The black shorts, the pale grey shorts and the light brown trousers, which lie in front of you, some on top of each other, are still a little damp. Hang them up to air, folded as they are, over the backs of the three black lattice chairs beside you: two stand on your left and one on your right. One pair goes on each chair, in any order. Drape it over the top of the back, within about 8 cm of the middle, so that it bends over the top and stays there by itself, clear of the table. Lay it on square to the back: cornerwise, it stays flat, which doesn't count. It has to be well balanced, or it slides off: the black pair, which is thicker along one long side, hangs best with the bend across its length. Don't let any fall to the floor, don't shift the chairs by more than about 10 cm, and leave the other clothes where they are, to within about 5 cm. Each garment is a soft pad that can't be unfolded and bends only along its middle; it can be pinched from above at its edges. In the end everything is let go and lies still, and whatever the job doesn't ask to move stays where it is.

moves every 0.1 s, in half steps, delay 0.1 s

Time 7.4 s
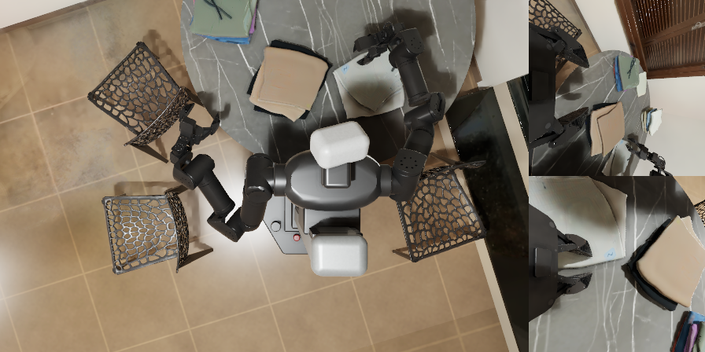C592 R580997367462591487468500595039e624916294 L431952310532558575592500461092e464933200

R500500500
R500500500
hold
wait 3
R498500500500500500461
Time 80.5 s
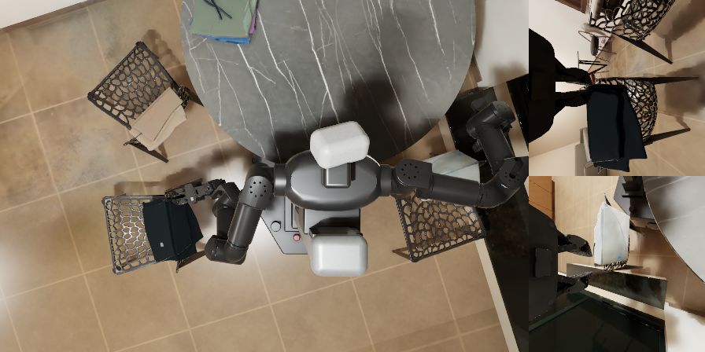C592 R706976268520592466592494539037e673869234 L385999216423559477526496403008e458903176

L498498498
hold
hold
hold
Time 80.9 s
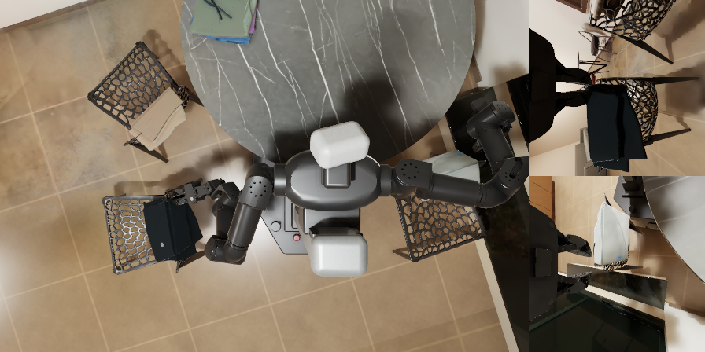C592 R706976268520592466592494539037e673869234 L385999216423559477526496403008e458903176

hold
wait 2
L500500498500500500523
L500500498500500500523
L500500500500500500519
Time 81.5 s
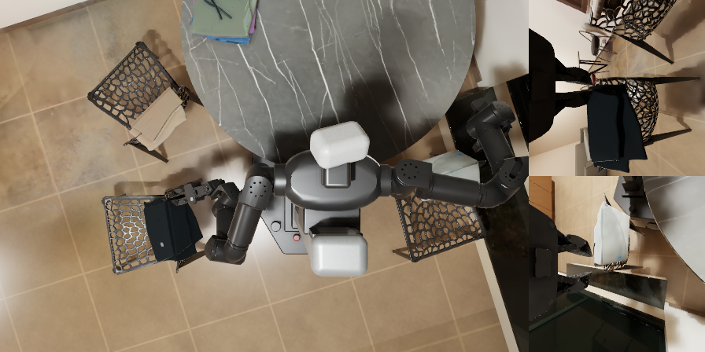C592 R706976268520592466592494539037e673869234 L385999215422558477526496404023e458903176

L502502502502502500507
L502502502
L504502500
hold
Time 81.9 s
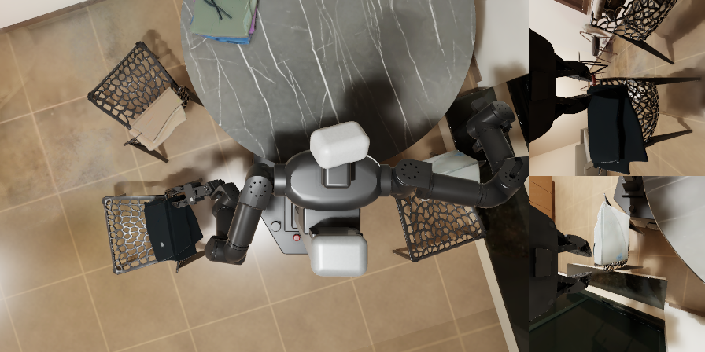C592 R706976268520592466592494539037e673869234 L384999215422558478525497403029e458903176

hold
L506496502
L508492504
L516480505500500500505
L524470507500500500505
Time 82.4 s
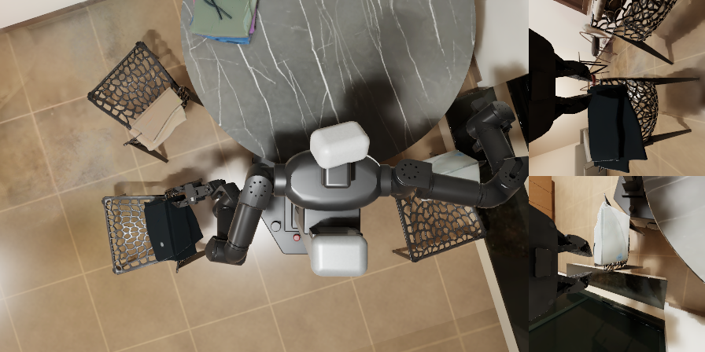C592 R706976268520592466592494539037e673869234 L386998216422559478525497403030e459901175

L531456508500500500507
L531448508
L527438508
L522430507
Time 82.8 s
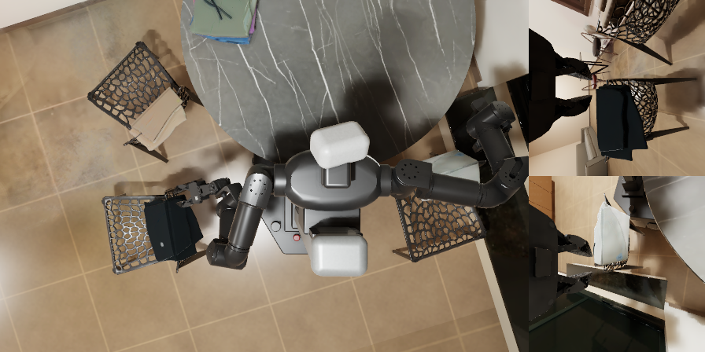C592 R706976268520592466592494539037e673869234 L392988217422559477526497403037e459895172

L516430505e481444489
L512436505e478444493
L506456508
L502472506
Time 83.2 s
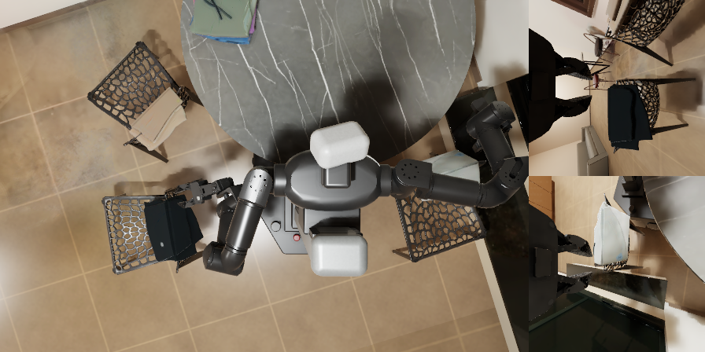C592 R706976268520592466592494539037e673869234 L395976218422559477526497403037e457887170

L500486502
L498494502
L498496502
L498498502
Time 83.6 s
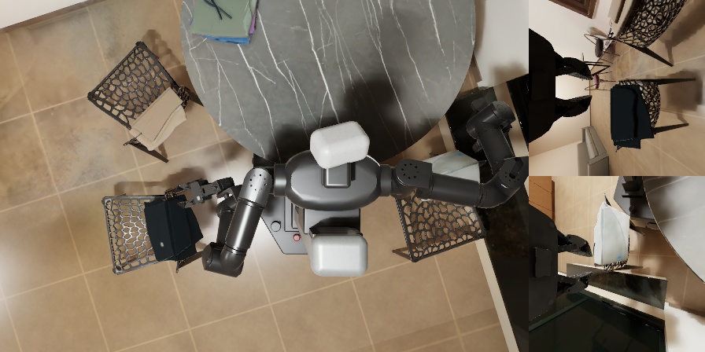C592 R706976268520592466592494539037e673869234 L396975218422559477526497403037e457885170

L498498502
hold
hold
hold
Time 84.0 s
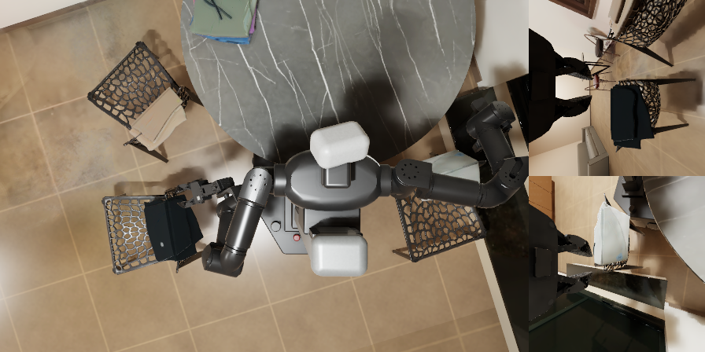C592 R706976268520592466592494539037e673869234 L396974218422559477526497403037e457885170

hold
hold
hold
hold
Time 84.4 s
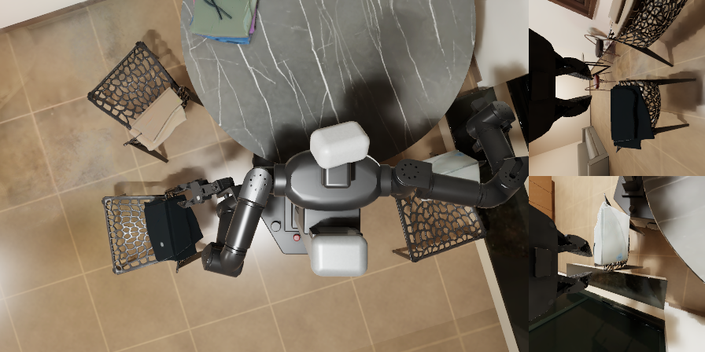C592 R706976268520592466592494539037e673869234 L396974218422559478526497403037e456885170

hold
hold
hold
hold
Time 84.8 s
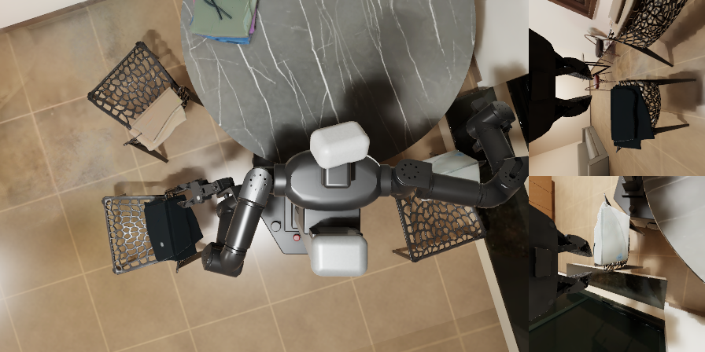C592 R706976268520592466592494539037e673869234 L396974218422559478526497403037e456885170

hold
hold
hold
hold
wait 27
done
